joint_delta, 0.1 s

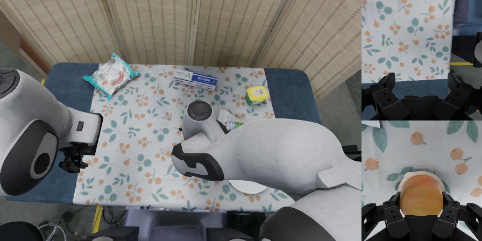R joints 5 16 15 -143 -12 159 76, 432 -74 45, 0 0 -100, -100 0 0, 61. L joints -1 -40 -1 -153 0 113 45, 331 239 309, -1 2 -100, -100 4 1, 85. Camera 193 -17 864, 39 -1 -92, 1 -100 2

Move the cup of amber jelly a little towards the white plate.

R487519491516497502479496
